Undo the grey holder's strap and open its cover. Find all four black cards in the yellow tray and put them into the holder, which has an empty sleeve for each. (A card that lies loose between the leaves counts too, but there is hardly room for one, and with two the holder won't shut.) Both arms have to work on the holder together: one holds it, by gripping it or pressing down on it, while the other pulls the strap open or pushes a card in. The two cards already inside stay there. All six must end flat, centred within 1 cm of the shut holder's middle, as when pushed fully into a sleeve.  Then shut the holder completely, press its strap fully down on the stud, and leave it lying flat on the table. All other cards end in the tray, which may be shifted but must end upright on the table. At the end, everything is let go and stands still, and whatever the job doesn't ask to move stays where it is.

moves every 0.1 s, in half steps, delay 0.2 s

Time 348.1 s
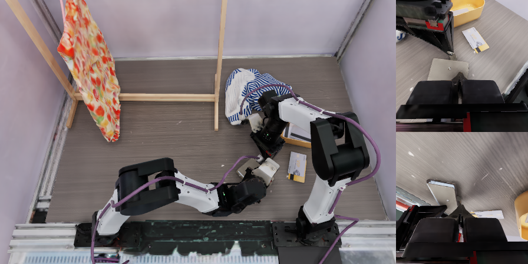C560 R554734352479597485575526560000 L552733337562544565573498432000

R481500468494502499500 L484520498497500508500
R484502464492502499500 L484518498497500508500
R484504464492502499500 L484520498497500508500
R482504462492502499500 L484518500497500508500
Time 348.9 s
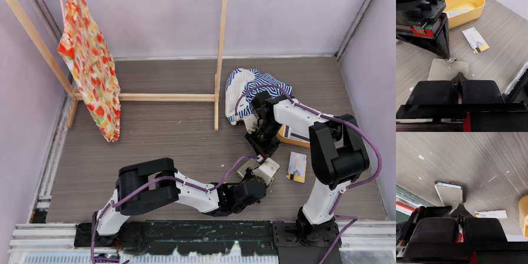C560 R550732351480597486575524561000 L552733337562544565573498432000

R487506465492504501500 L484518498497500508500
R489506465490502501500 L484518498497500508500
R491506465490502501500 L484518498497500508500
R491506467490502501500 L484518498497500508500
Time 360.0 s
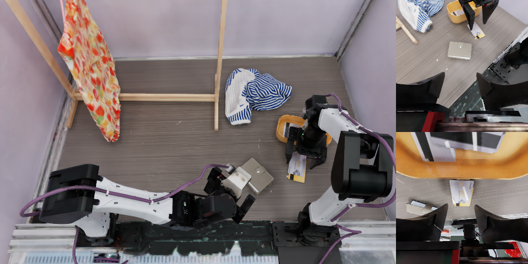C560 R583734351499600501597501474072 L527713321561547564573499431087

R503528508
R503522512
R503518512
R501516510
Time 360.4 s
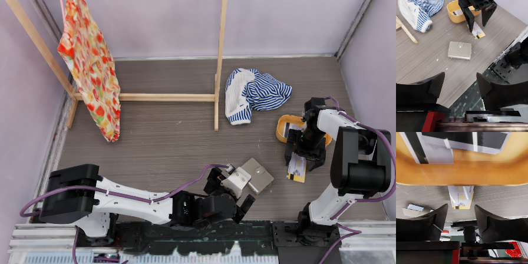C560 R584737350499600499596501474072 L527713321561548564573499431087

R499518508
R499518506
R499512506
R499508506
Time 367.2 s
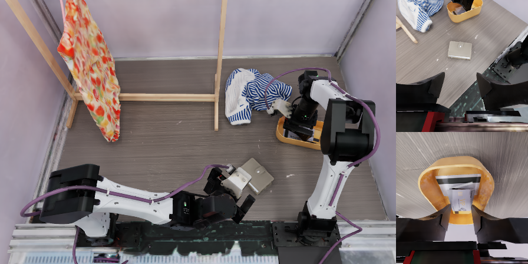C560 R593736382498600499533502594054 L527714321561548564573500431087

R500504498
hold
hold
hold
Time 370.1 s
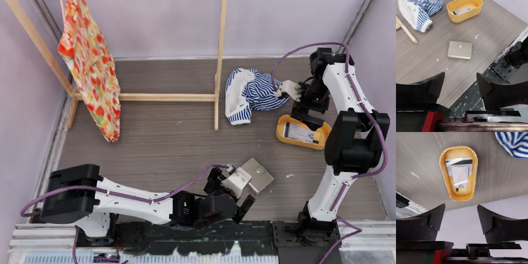C560 R594709382497600504533497594087 L527714321561548564573500431087

R502494500
hold
hold
hold
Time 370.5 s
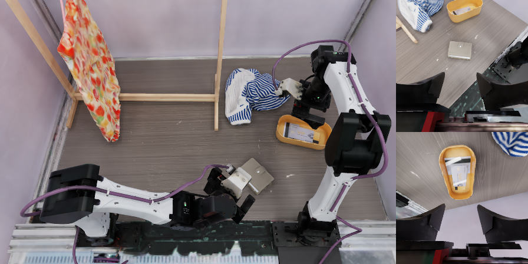C560 R594708382498600505533496594087 L527714321561548564573500431087

hold
hold
hold
hold
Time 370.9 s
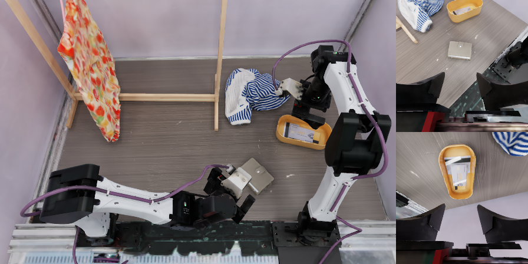C560 R594708382499600505533495594087 L527714321561548564573500431087

hold
hold
hold
hold
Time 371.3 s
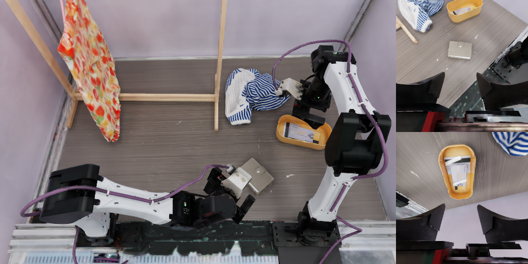C560 R594708382499600505533495594087 L527714321561548564573500431087

hold
hold
hold
hold
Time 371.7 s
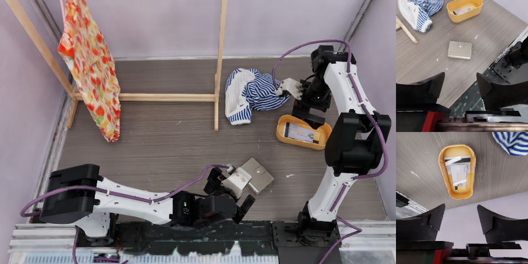C560 R594708382499600505533495594087 L527714321561548564573500431087

done
